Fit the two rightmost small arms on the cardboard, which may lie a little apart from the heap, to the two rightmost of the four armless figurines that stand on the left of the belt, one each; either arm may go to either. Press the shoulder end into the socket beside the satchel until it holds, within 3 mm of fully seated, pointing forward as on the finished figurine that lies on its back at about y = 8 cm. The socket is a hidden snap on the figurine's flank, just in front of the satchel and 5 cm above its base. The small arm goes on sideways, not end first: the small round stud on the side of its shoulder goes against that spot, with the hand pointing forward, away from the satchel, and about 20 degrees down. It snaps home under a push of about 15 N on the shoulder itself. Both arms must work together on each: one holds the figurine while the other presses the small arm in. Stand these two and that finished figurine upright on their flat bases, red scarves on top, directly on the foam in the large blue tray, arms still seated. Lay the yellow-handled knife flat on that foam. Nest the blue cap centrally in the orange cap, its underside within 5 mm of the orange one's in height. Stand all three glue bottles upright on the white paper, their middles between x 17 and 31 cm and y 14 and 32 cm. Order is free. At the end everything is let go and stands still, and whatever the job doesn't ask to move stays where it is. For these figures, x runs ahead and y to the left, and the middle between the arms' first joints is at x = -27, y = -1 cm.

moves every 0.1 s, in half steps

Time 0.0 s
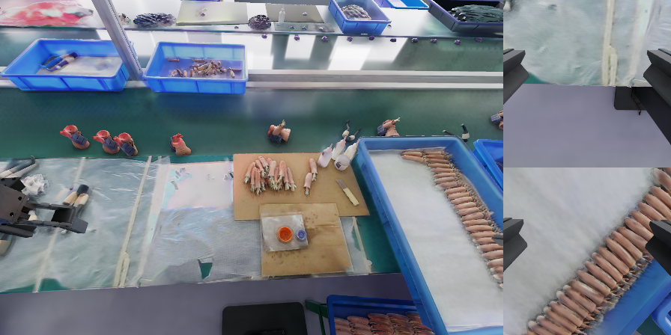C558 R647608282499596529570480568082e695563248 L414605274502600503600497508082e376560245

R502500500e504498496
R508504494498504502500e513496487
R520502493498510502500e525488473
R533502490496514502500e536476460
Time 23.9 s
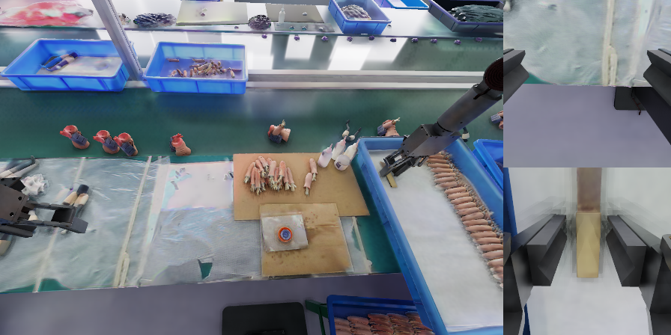C558 R621638332501600500600499507031e656544280 L414605274502600503600497508082e376560245

hold
hold
R500452500
R500404500
R500384506502500500491
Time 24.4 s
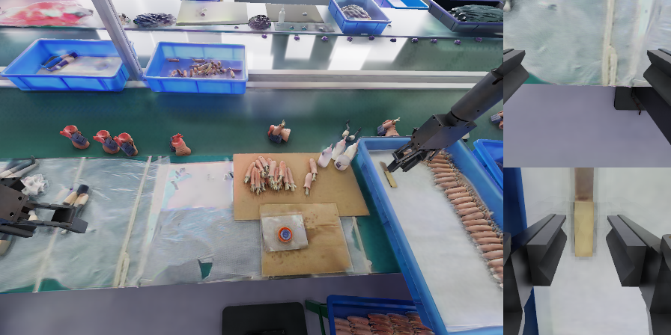C558 R622627332502600499600498507029e657540281 L414605274502600503600497508082e376560245

R500384506502500500491
R500432504502500500494
R500480504
hold
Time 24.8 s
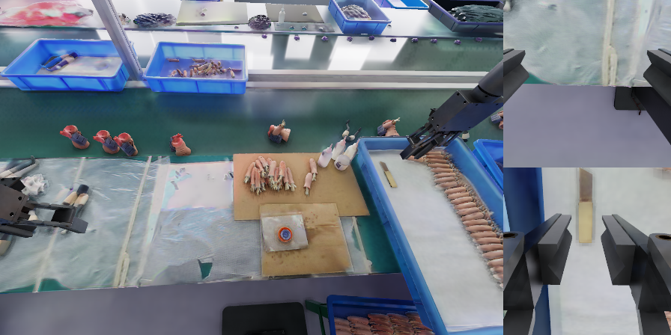C558 R621614333501600501600499507023e657533282 L414605274502600503600497508082e376560245

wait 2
R504502508504502498500e502500500
R510508531514502493500e502500498
R519512559527502485500e504502498
R518510583541500480500e504502498
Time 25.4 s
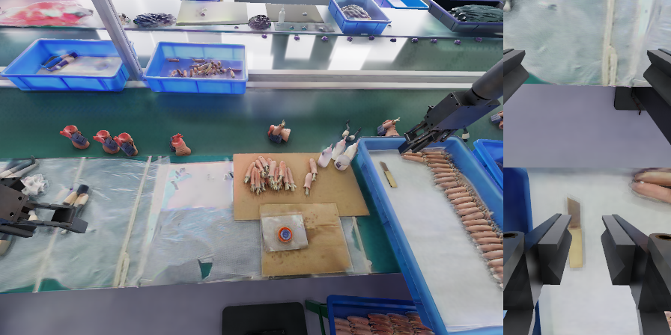C558 R623616342509598516600491503023e658533281 L414605274502600503600497508082e376560245

R503502598551494481500e506500496
R479492603557486485500e508500496
R443482593558478493500e508500496
R405478567556468503500e510500497
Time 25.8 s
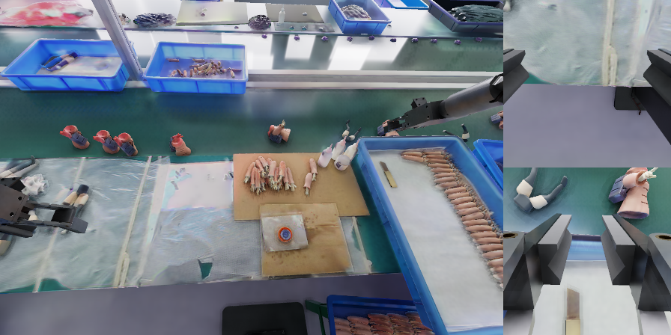C558 R616615362512582556598481507023e660534280 L414605274502600503600497508082e376560245

R374482532547460512500e512498497
R352490489537454518500e512498497
R348500448525454521500e508498496
R358508419513454521500e508496498
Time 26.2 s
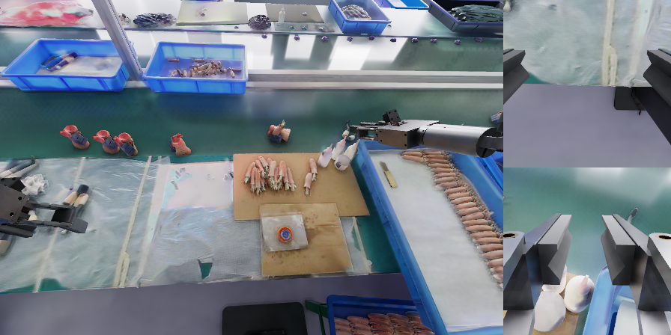C558 R585613357479566573594492534023e663533280 L414605274502600503600497508082e376560245

R382512408505460518500e508496498
R412512418501468516500e506498498
R451508447500480508500e504498498
R483502479500494502500e500500500
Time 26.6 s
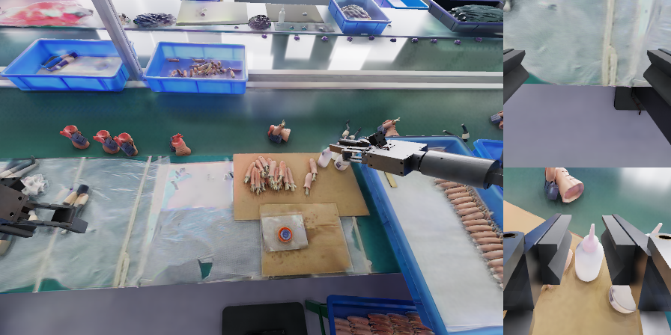C558 R570615343460562567586500551023e664533279 L414605274502600503600497508082e376560245

R496498496
hold
hold
hold
R500508510510498506500
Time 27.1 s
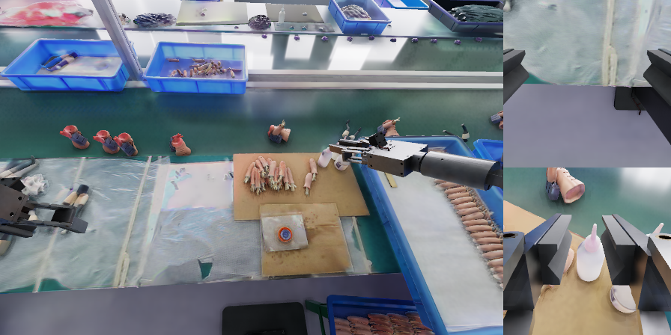C558 R569614344459560569586500552023e664534279 L414605274502600503600497508082e376560245

R501514518519498513500
R505522514520498509500
R501526512510498502500
R496528510
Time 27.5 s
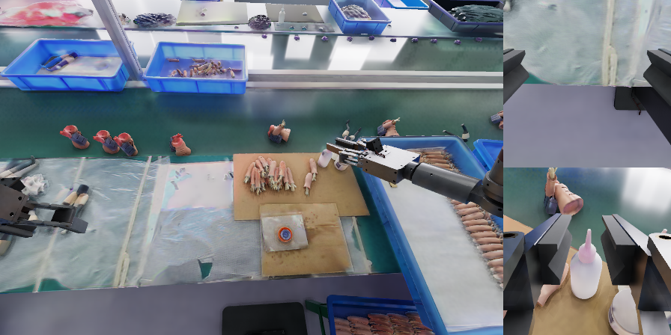C558 R569619346455550574585499553023e666543277 L414605274502600503600497508082e376560245

R496520510
R494512504
R496506504
R498504502500500502477
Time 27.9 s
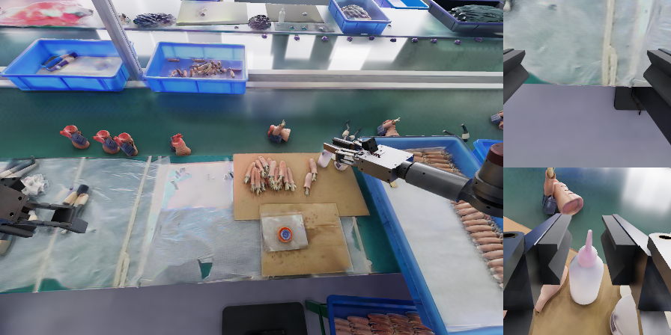C558 R568620348454550574585500553017e664544277 L414605274502600503600497508082e376560245

R500500500500500502477
R500500500500500500490
hold
hold
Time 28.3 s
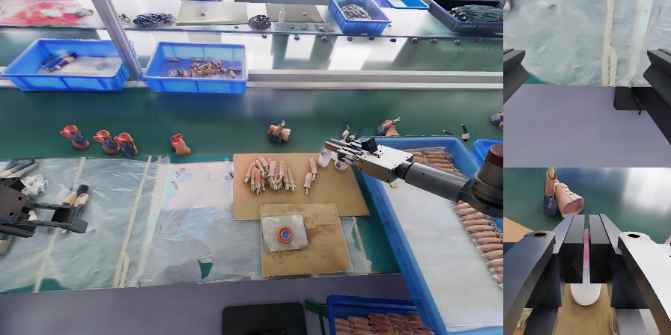C558 R567620348454550574585500553003e665544277 L414605274502600503600497508082e376560245

hold
R500470502
R500440506
R502424510
R500420510
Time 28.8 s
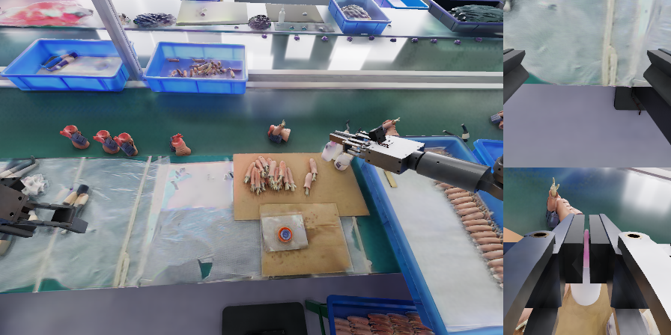C558 R568610349454550573585500553003e666537278 L414605274502600503600497508082e376560245

R500452508
R500484506
hold
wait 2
R490500500e492504504
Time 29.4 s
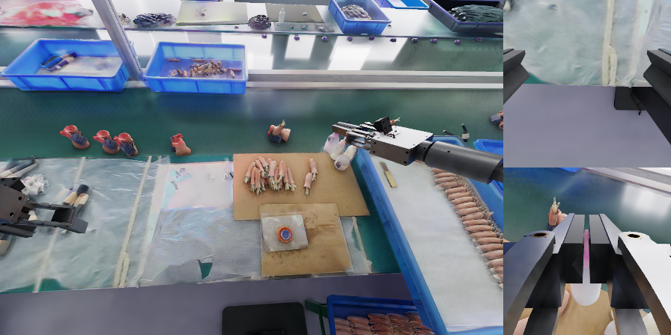C558 R567604350454549574585500553003e665534279 L414605274502600503600497508082e376560245

R458502502502494498497e472512509
R412504502504486496497e447526515
R370504498504480498497e421538516
R339508484504478500497e401548513
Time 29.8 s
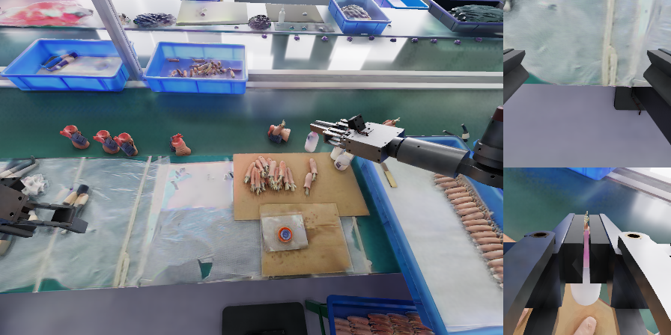C558 R547605351448548571579495561003e653540281 L414605274502600503600497508082e376560245

R317510469504476500498e384556504
R302514450502474502497e372560492
R299516432498474504497e367558477
R306520412494476504498e368554463
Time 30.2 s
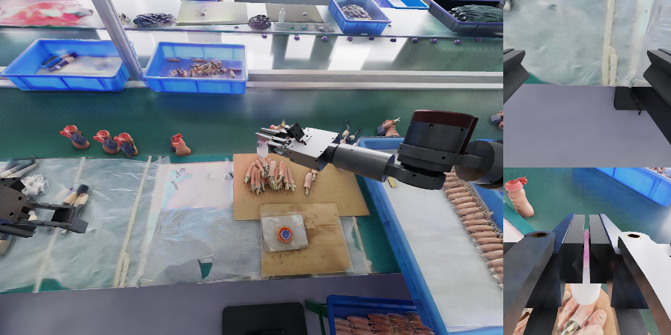C558 R508607341436546561566492575003e628551278 L414605274502600503600497508082e376560245

R321522399492478506497e374548452
R341526392492480506497e387540442
R365526393490484503498e401530441
R391522398490486503497e419520444
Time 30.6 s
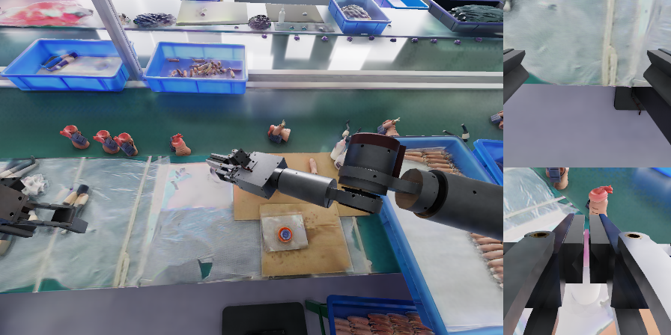C558 R478612321427548550555497583003e606558268 L414605274502600503600497508082e376560245

R420516418492488504497e442512457
R453510448496494502497e465506472
R481502479e485502487
R494500494
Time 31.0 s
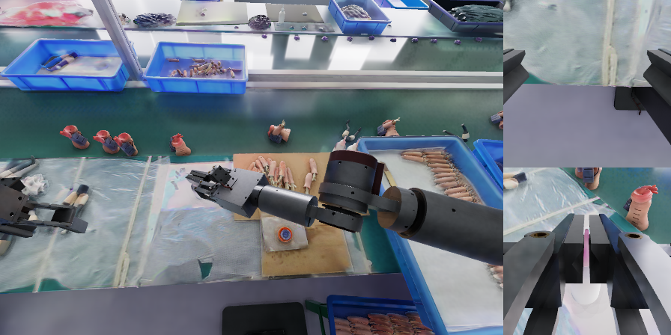C558 R469613312425548545552501585003e599560262 L414605274502600503600497508082e376560245

hold
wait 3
R500512500
R500524500
R500530498
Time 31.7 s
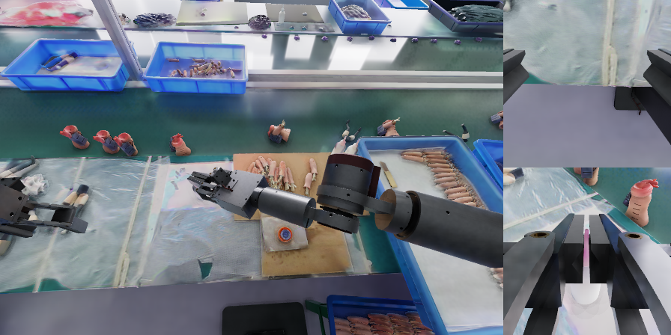C558 R469617313425548545552501585003e598561261 L414605274502600503600497508082e376560245

R500528498498498500497
R500518498
R500508500
R498506498
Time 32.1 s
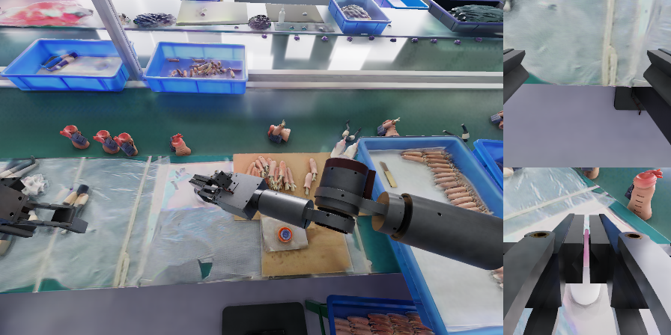C558 R469620313425548545551501586003e598561261 L414605274502600503600497508082e376560245

R498504498500500500521
R500502498500500500522
R500500500500500500516
hold
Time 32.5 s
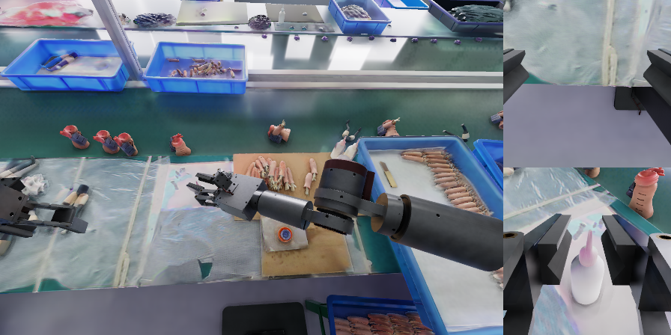C558 R469621312425548545551501586023e598562261 L414605274502600503600497508082e376560245

hold
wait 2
R512456491
R525410481
R520440495
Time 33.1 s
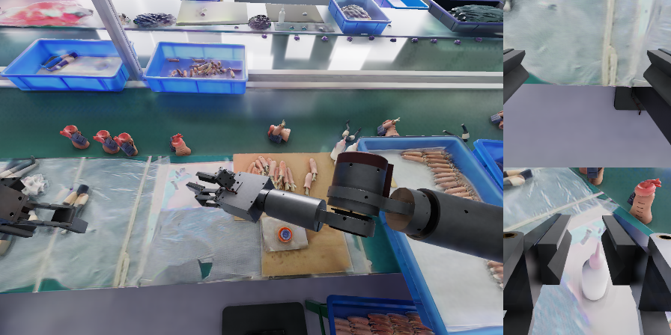C558 R471611309424549544551502586023e602561264 L414605274502600503600497508082e376560245

R508484504
hold
hold
hold
R509500510e508498506
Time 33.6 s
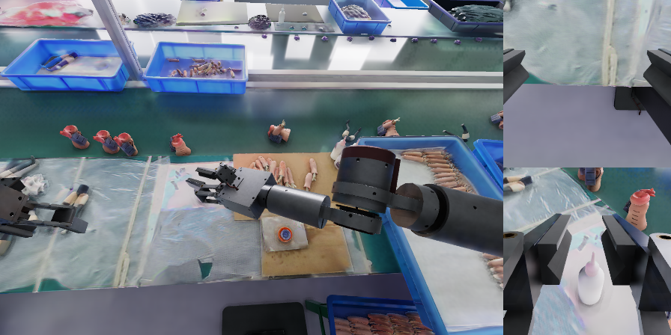C558 R472609310425548544551501586023e605560266 L414605274502600503600497508082e376560245

R538496538504504498500e529488523
R578492574508508496500e558472545
R619492602512512495500e587454560
R660496620510516493500e613436566
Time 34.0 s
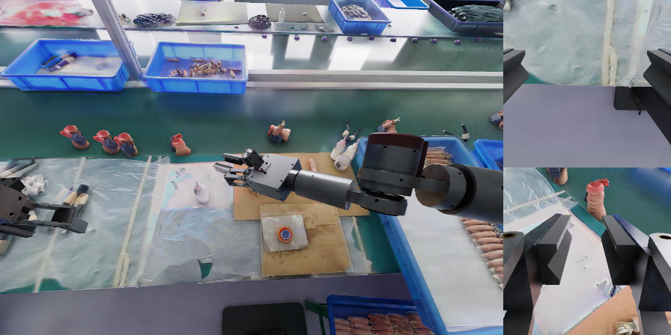C558 R491610325429549551557497582023e618553274 L414605274502600503600497508082e376560245

R696498624506518490500e631422559
R732504622500526490500e646410543
R753508605497530490500e647406523
R760510581493532490500e644408503
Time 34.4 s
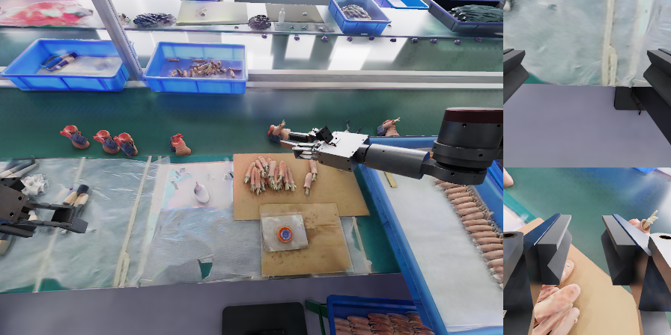C558 R539613346443554562571495570023e646536282 L414605274502600503600497508082e376560245

R750508556488536493500e631416484
R719508529488534497500e609432473
R668506512490526498500e583450472
R600502505494516498500e549472480
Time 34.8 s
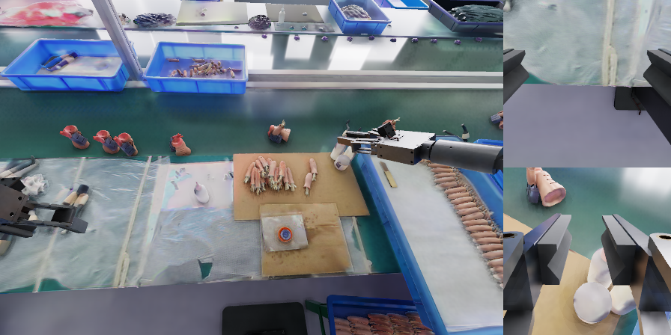C558 R579615351458561567584498553023e667523279 L414605274502600503600497508082e376560245

R538500502498506500500e518490491
R506500500
hold
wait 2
R502508508
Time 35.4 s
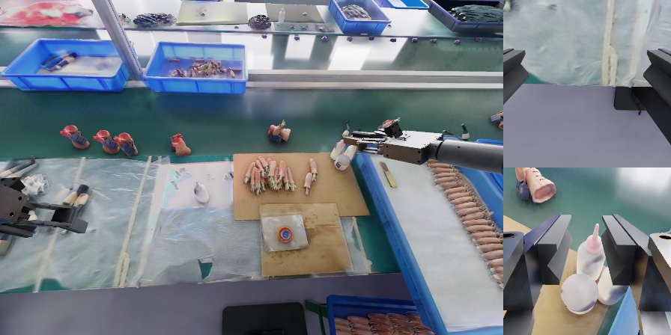C558 R582615351459562568585499552023e668523278 L414605274502600503600497508082e376560245

R505516518498502502500
R505520518
R497522514
R493524512
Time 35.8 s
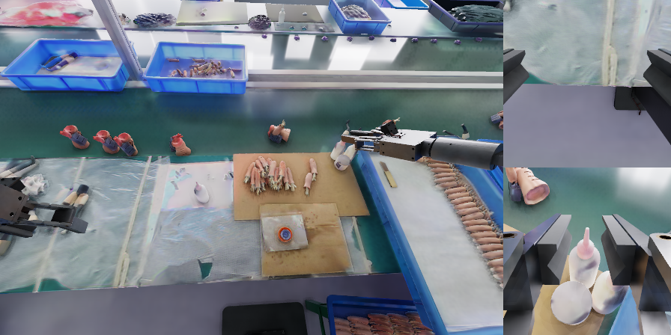C558 R582619355459562568586500551023e667524278 L414605274502600503600497508082e376560245

R494520506
R496514502
R496508502
R496504502500500500476
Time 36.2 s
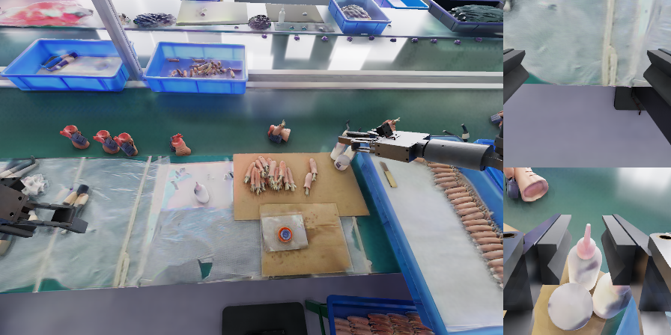C558 R581621356459562567586500552017e666526279 L414605274502600503600497508082e376560245

R498502500500500500476
R500500500500500500489
hold
hold
hold
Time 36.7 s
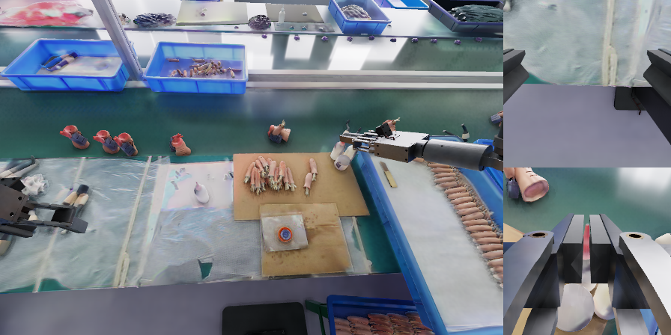C558 R581621356459562567586500552004e666525279 L414605274502600503600497508082e376560245

R500470502
R500440506
R499424512
R499418512
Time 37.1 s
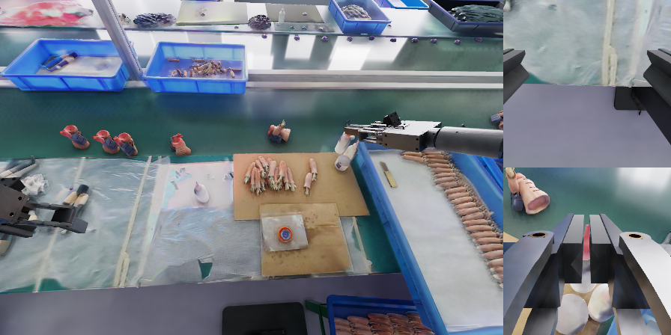C558 R582611357460562567586500552004e666518278 L414605274502600503600497508082e376560245

R500450508
R498482506
hold
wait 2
R492500502502498500497e498504502
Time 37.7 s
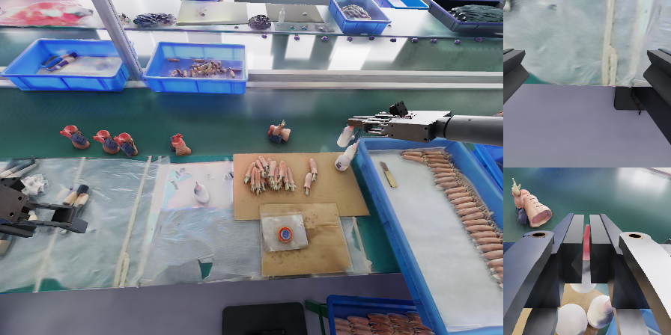C558 R581605358459561568586500552004e666514278 L414605274502600503600497508082e376560245

R470496506504494498497e486508507
R439490511506488496497e467516514
R407486513508484496497e451524520
R381486508510482497497e435534523
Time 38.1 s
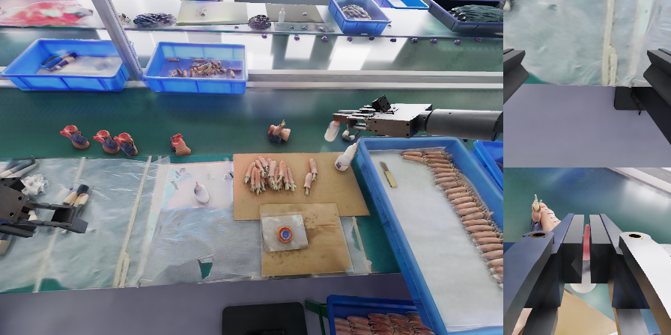C558 R566602361455558567580493560004e659518280 L414605274502600503600497508082e376560245

R360488501510480498497e423542520
R346492490510478498497e411548518
R337498478506478498497e403554511
R334504464504478500497e400560503
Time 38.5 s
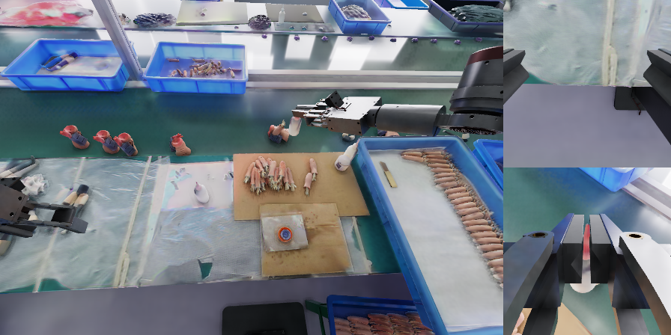C558 R534600359445554564569486571004e640528283 L414605274502600503600497508082e376560245

R336510450500480502497e398562493
R345520438498482500497e397562483
R355530427494484502497e399560473
R368538417490484502497e408556465
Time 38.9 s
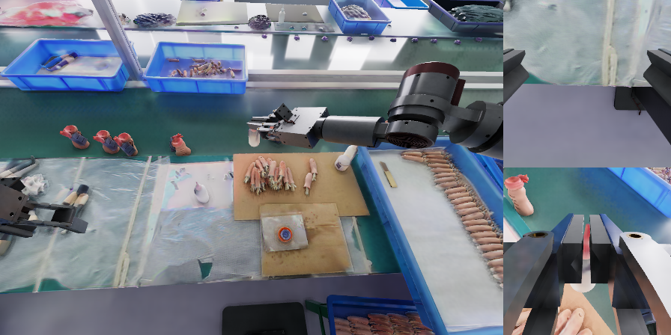C558 R504603348437554556558485580004e620540279 L414605274502600503600497508082e376560245

R384542412488486501497e416550462
R400542411486486501497e426542460
R418542416486488499497e436534461
R436536427488492499497e450526465
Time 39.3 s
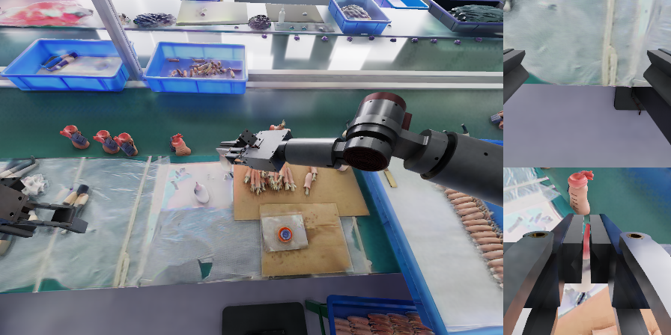C558 R485611331433559545551492586004e606548272 L414605274502600503600497508082e376560245

R453528442492492500497e463518472
R474518463494496502497e481510485
R489506483e492504494
R498502496
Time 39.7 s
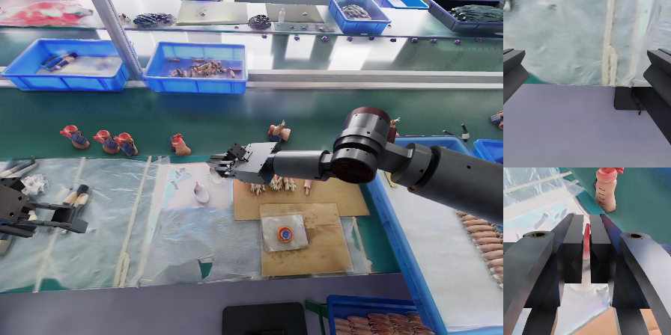C558 R480614325432560541548495587004e601551269 L414605274502600503600497508082e376560245

hold
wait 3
R500510500
R500524500
R500530500
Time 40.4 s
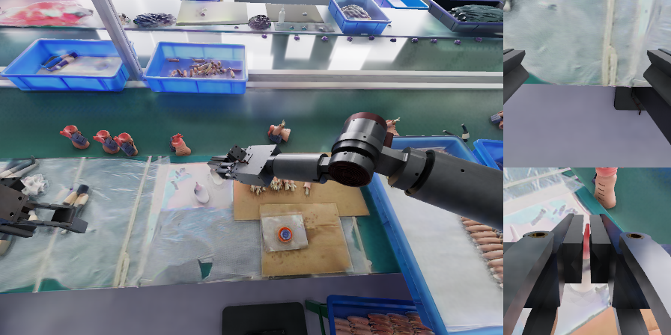C558 R480618325432560542548494587004e601552268 L414605274502600503600497508082e376560245

R498528498
R498518498
R498510498
R500508498
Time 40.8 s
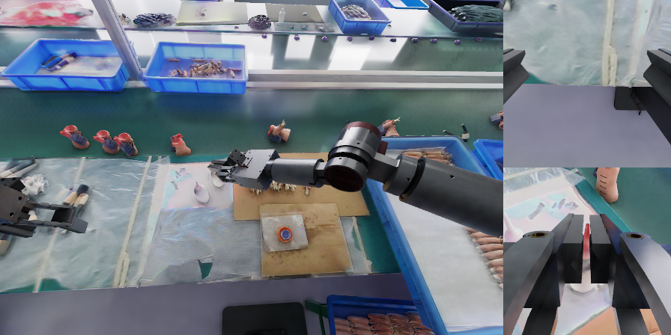C558 R480621325432560541548495587004e600554266 L414605274502600503600497508082e376560245

R500506498498500498521
R500502500500500498521
R498498500500500500515
hold
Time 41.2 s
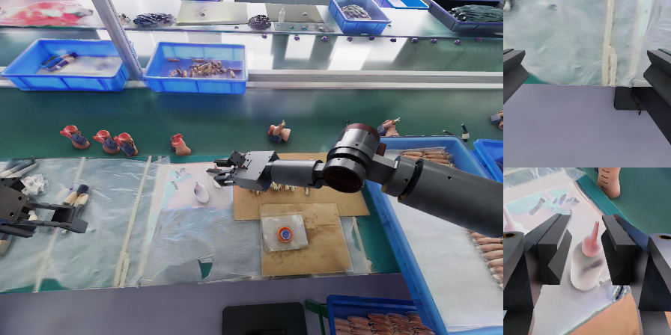C558 R480622325432561541548495587023e599554266 L414605274502600503600497508082e376560245

hold
hold
hold
R512456491
R525410481
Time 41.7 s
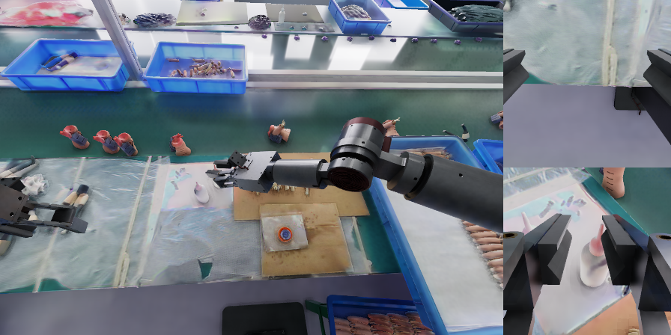C558 R481617321432562540549498587023e602552268 L414605274502600503600497508082e376560245

R522436499506498498500
R512482509
hold
hold
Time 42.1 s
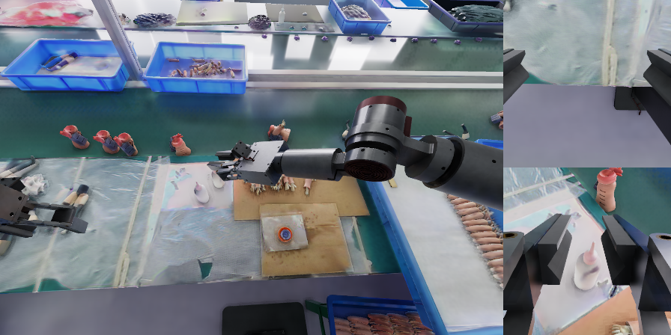C558 R483610322432561541549495587023e606548272 L414605274502600503600497508082e376560245

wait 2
R504500508e502500502
R513498527504502502500e512496507
R528496549510504504500e525492515
R545494570516504505500e539488522
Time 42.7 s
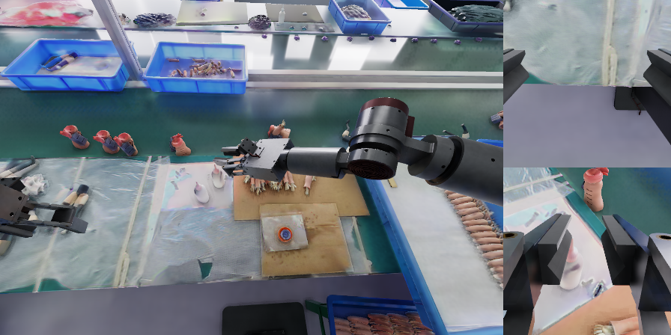C558 R487611329432558545550492586023e610548274 L414605274502600503600497508082e376560245

R560490585520504507500e549484524
R577488594522504507500e561478527
R593488597522502507500e569472527
R607490593520500505500e575468526
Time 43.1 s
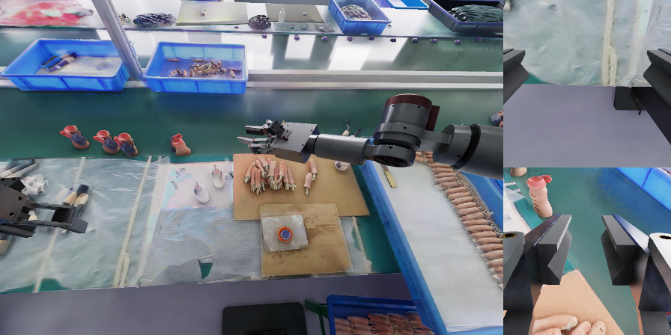C558 R504609348429546554553484583023e623543280 L414605274502600503600497508082e376560245

R622492582516498505500e583464524
R637496569512496505500e587458518
R649500555508494502500e589456512
R658506538504492502500e590452506
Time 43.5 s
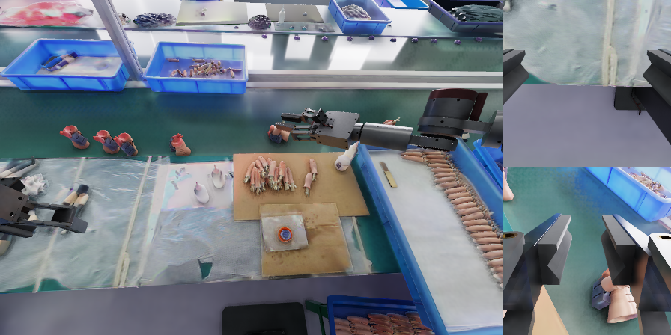C558 R532610360425540553550481585023e641535283 L414605274502600503600497508082e376560245

R665510518498492500500e588454498
R668514502490494500500e586454492
R667516488488494497500e581456488
R657514476486496497500e571458484
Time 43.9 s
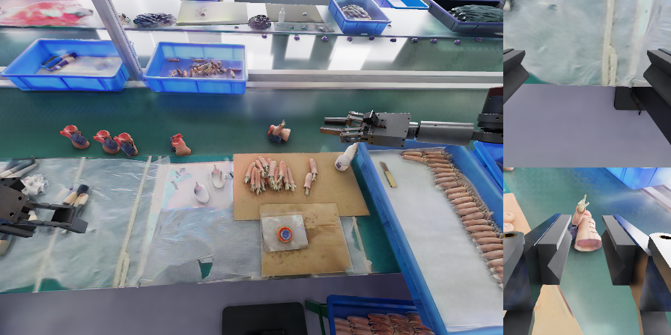C558 R567613359423544546545487588023e657526282 L414605274502600503600497508082e376560245

R644512469484498499500e563462483
R626508466484500499500e553470483
R602506467486500499500e543474482
R573502474488500499500e531482488
